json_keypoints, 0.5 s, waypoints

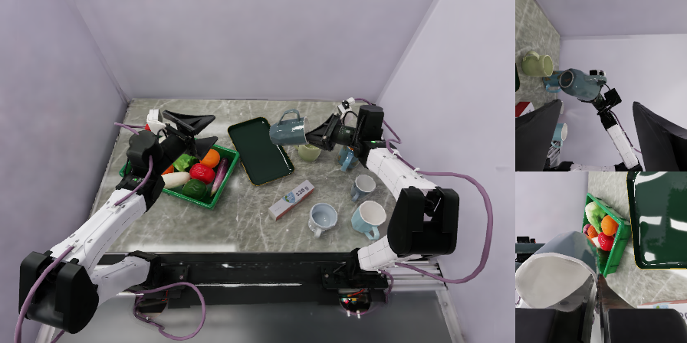R 386 -165 231, 56 77 -32, 8 -43 -90, 6. L 339 122 322, 82 -57 -2, -1 -5 100, 88. Camera -124 9 863, 51 -2 -86, -1 -100 2
{"right": {"points": [319.1, -257.4, 269.4, 384.9, -159.7, 243.3, 387.1, -171.0, 219.6]}, "left": {"points": [239.9, 190.2, 324.1, 338.0, 119.2, 375.7, 339.3, 125.0, 267.6]}}

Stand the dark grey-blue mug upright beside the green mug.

{"right": {"points": [303.0, -315.4, 301.7, 351.0, -231.7, 229.7, 350.4, -245.8, 215.6]}, "left": {"points": [263.3, 229.5, 335.0, 341.3, 124.3, 347.8, 339.5, 166.5, 248.2]}}
